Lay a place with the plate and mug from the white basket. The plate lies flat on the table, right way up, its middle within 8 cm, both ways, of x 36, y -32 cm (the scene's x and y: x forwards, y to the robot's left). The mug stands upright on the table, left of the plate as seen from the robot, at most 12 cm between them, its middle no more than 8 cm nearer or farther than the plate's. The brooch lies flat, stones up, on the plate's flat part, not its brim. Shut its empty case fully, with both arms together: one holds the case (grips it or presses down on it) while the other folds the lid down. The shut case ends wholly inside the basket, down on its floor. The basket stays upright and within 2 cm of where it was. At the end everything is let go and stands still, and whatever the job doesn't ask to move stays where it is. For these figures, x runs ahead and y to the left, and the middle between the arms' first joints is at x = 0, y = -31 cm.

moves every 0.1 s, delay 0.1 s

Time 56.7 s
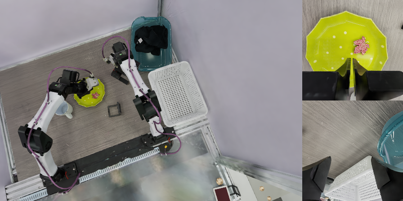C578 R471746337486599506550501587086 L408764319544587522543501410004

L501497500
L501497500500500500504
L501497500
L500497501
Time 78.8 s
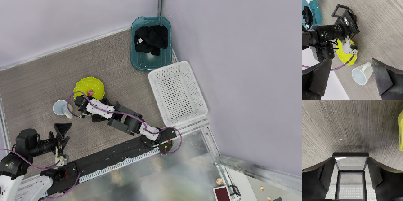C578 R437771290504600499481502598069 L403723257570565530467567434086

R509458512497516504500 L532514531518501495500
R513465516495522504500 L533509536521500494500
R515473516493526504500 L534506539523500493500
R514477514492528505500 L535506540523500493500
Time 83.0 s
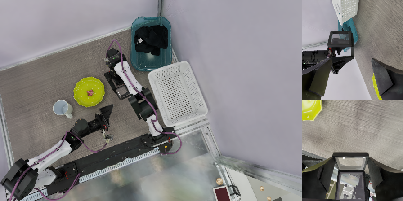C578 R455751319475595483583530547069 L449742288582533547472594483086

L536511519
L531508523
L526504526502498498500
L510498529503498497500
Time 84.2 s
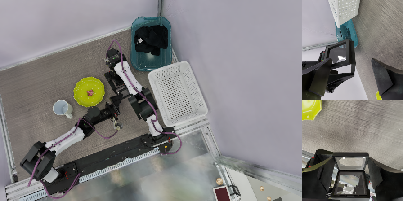C578 R456751319475595483583530547069 L459748303582534547472594480086

L494498512502502500500
L492498513
L492500512
L493501511
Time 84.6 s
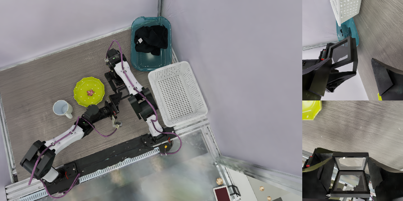C578 R456751319475595483583530547069 L458747306582533547473594481086

L495502508
L497501505
L497501504
L497501503
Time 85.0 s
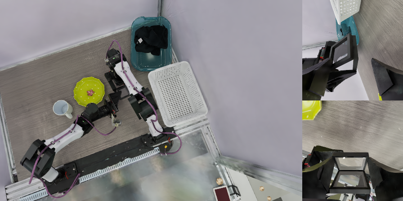C578 R456751319475595483583530547069 L457747307582533547473594481086

L497501504502501501460
L497501504502501501460
L497501504502501501460
L498501502501501501460
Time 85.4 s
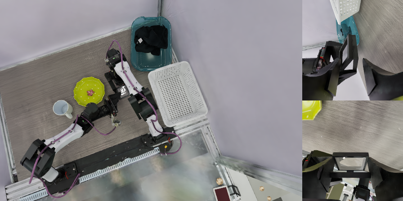C578 R456751319475595483583530547069 L457747308582533546473594482046

L499499501501501500460
L499502499499500500472
L499503499499499500483
L499503499499499500483
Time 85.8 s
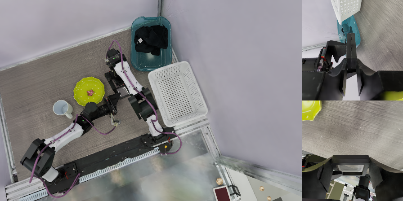C578 R456751319475595483583530547070 L457747309583532546472595484018

L499503499499499500483
L499503499
L499503499
L499503499
L499503499
L499503499
L499502499
L499503499
L499502499
L499502499
L499503499
L499502499
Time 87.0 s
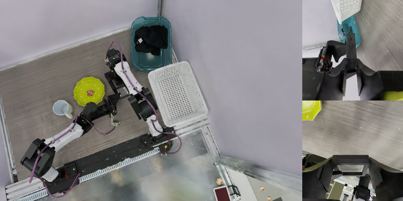C578 R456751319475595483583530547070 L457747309583532546473595483018

L499502499
L500502499
R500499501500500500490 L500502499499501501538
L500502499499501501538
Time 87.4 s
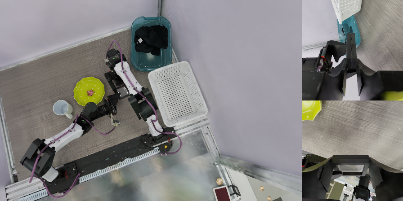C578 R456751319475595483583530547069 L457747308583532546473595483019

L500502499499501501534
L501497501
L502494501
L502493502
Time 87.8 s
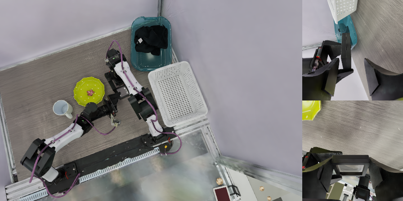C578 R456751319475595483583530547069 L456749308582535546471594481055

L502493502
L493490497
L484487491
L474483485
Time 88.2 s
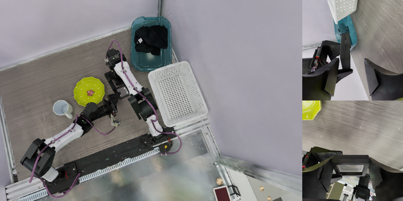C578 R456751319475595483583530547069 L456750308582535546471594480055

L467474480503501498500
R511496498501501499490 L464471478503501498500
R521492497 L466470477504502499500
R534486494502502497490 L468472475504503499500
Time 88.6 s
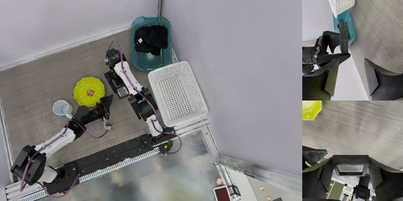C578 R456751320475595483583530547069 L445746303581535547472594479055

R544480490502503496490 L469475474503503500500
R548476485503503495490 L470477473502503500500
R548476484503502495490 L470478473501503500500
R549482483502502494490 L470480472501503500500
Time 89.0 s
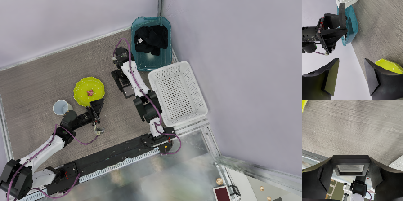C578 R467746320477596486586527544069 L435738296581533548473595481055

R550488483501501494490 L469482471500503501500
R551493482501501494490 L472486472500504501500
R551495482501501494490 L475489474500504501500
R550496482502501494490 L485497480499504501500
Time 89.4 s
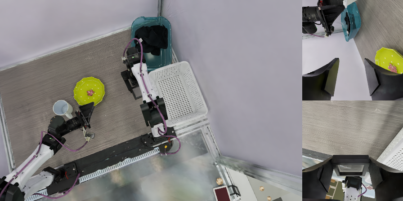C578 R481742317481598489588522541069 L425730290581531550474595483055

R550497483502501494490 L494503486498504502500
R549499483502501494490 L500506491498504502500
R549500484502501494490 L501506493499503502500
R549500484502501493490 L500503495
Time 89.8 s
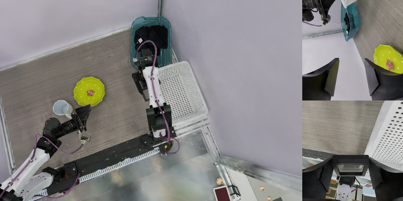C578 R496741314484598492591518538069 L422730287582532548474595482055

R549500484502500493490 L500501496
R548500484502500493490 L500501496
R548501483501500494490 L500500497
R548501483501500494490 L499500498
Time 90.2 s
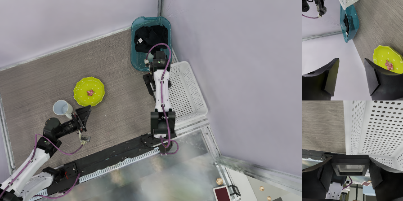C578 R511741312489599495593512535069 L423730286582533546472594482055

R548502483501500494490
R547504483501500494490
R546507484502500493490
R542516487502499494490
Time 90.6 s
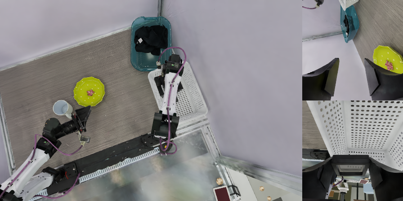C578 R525741308493600496595508531069 L422730286582533546472594483055

R538524490503499494490
R530534494503498495490
R523541497503498495490
R516545500504497496490
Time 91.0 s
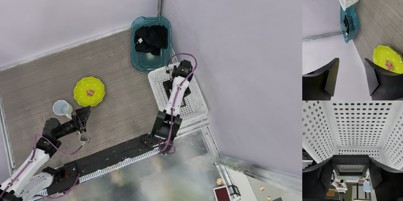C578 R536748304496600495595506530069 L422730286582533546472594483055

R512546503504498496490
R509535504504499497490
R507532505504500497490
R506530504503500498490
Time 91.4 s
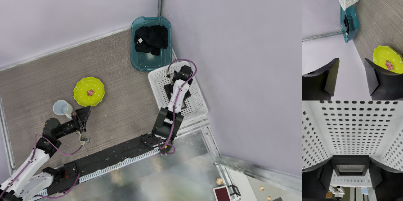C578 R538759304497600496595504532069 L422730286582533546472594483055

R503531501
R503525500
R502522500
R502519499
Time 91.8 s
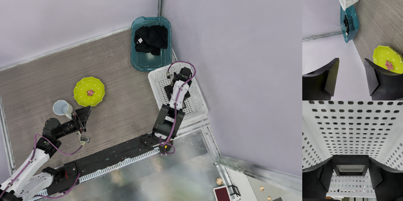C578 R539766305498600498595503532069 L422730286582533546472594483055

R501520497
R500517496
R500516496
R501516496
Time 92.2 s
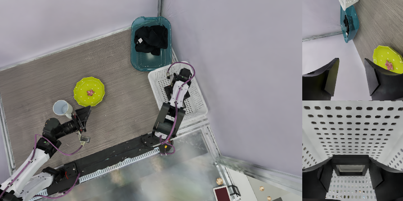C578 R539769305498600499595502532069 L422730286582533546472594483055

R500517495
R500518494
R500514495
R500511495
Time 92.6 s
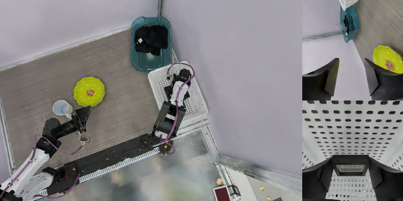C578 R539772305498600499595502532069 L422730286582533546472594483055

R500508495
R500508494
R499508493
R499508493
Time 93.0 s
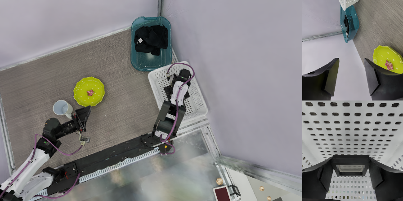C578 R540772306498600499595502532069 L422730286582533546472594483055

R499506494
R501503497
hold
hold
